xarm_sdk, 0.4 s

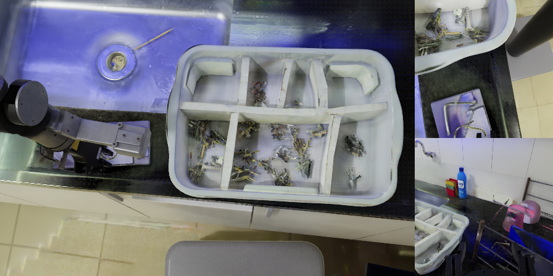R 255 -422 251, 90 37 -25, 39 -92 2, 70. L 330 243 20, -6 -22 -97, -98 19 2, 13. Camera 150 -4 867, 25 7 -97, 2 -100 -7
right.set_servo_cartesian([255.1, -421.5, 251.4, 175.2, -75.7, 27.5])
right.set_gripper_position(850)
left.set_servo_cartesian([329.9, 242.8, 20.4, 178.6, -13.2, -100.5])
left.set_gripper_position(159)

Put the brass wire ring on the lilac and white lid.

left.set_servo_cartesian([329.0, 242.3, 33.6, 178.6, -13.2, -100.6])
left.set_gripper_position(189)
